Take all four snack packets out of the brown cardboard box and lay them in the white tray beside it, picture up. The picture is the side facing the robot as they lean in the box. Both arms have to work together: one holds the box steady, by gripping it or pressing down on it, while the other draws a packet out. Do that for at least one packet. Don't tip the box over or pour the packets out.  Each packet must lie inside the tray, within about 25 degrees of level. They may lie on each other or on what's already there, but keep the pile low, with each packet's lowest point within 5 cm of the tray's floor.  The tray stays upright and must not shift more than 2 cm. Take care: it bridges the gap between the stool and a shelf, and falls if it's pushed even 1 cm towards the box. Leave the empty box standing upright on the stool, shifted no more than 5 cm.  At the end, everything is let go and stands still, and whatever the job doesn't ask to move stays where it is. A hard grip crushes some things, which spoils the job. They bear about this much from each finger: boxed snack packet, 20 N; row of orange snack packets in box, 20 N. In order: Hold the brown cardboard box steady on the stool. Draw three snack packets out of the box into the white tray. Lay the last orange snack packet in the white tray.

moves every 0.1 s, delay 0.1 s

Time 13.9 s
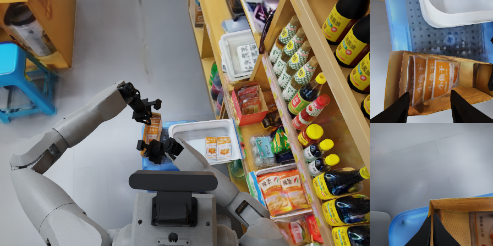C565 R447815345432573507513503599003e562790268 L455796382537591479496479402046e368727311

L500504496
L500503494
L500504493
L500503491
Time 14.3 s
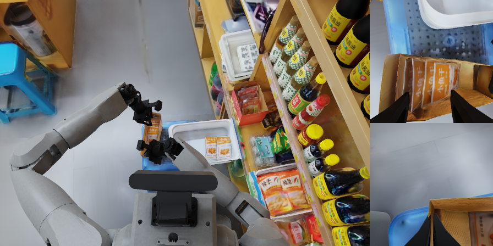C565 R447815345432573507513503599003e562790268 L456797381537591479495480402046e368727310

L500502491
L498501492
L498501496
L498500498
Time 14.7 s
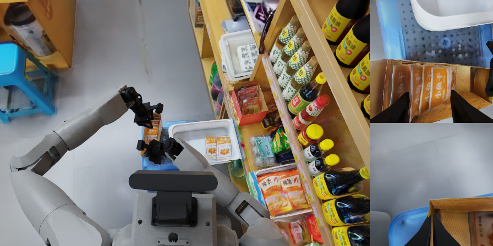C565 R447815345432573507513503599003e562790268 L456797379537591479495480402046e367728309

hold
hold
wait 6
L501504495500501501500
L501507489500503501500
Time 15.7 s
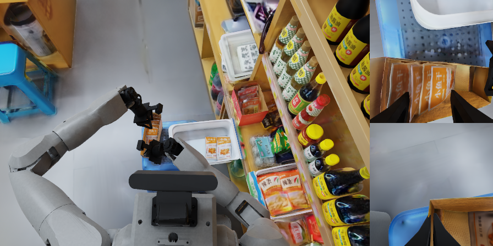C565 R447815345432573507513503599003e562790268 L456797378536591479495479402046e366728309

L502509486500504500500
L502508488500504499500
L502507491500504500500
L502506492500503500500
